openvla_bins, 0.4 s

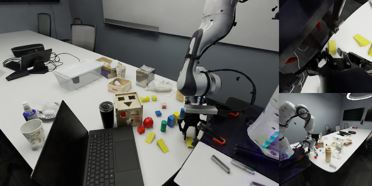R 249 222 751, -5 99 10, -100 -6 5, 48. Camera 609, 2 -84 -54

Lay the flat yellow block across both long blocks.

128 127 128 129 128 127 141
